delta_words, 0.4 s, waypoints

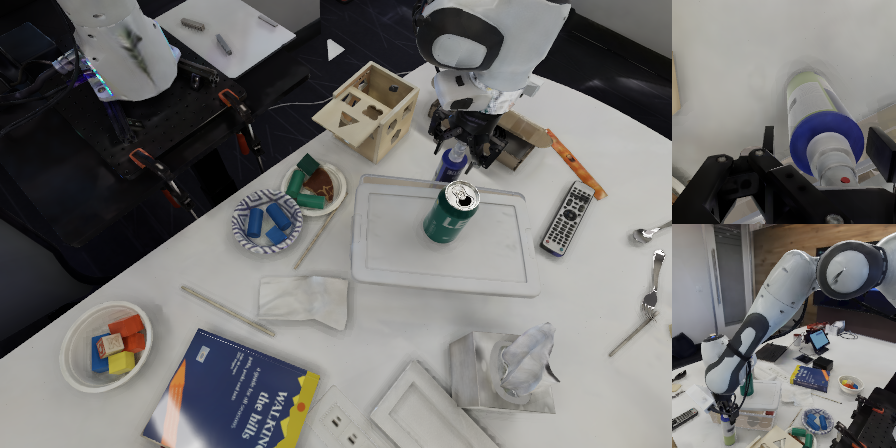R 242 597 449, -3 100 0, 77 2 -64, 69. Camera 728, 1 89 45, 100 -1 0

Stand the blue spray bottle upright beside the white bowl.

R right 2 down 1 tipright 2 close 43
